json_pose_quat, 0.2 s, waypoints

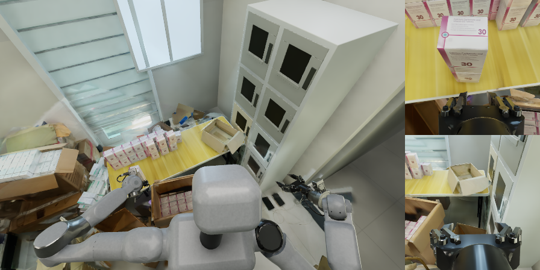R 300 -445 264, 74 32 -60, 40 -92 0, 88. L 416 397 74, 41 10 -91, 26 -97 1, 41. Camera -119 21 1212, 63 -3 -77, -8 -100 -2
{"right": {"position": [0.300, -0.445, 0.264], "rotation": [0.089, -0.875, -0.182, -0.439], "gripper": 0.088}, "left": {"position": [0.416, 0.397, 0.074], "rotation": [0.022, -0.968, -0.129, -0.214], "gripper": 0.041}}

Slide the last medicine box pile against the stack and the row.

{"left": {"position": [0.412, 0.419, 0.055], "rotation": [0.027, -0.969, -0.115, -0.218], "gripper": 0.040}}
